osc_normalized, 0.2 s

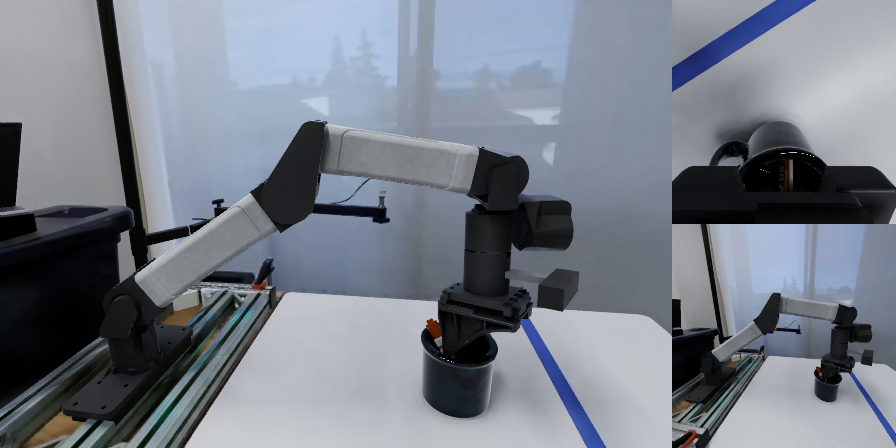R 452 74 83, 2 -14 -99, -52 -85 11, 25. Camera 375 -425 403, -17 95 -28, 99 17 -2

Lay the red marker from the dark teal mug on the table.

[-0.003, 0.001, -0.001, 0.000, 0.000, 0.000, 0.31]
